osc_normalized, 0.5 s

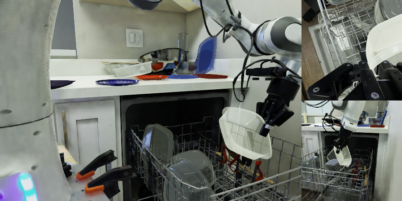R 610 -93 -117, -35 16 -92, 56 83 -7, 15. Camera 2 -328 93, 59 78 -20, 80 -60 0

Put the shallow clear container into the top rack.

[0.039, -0.021, -0.405, 0.040, 0.057, -0.097, 0.99]
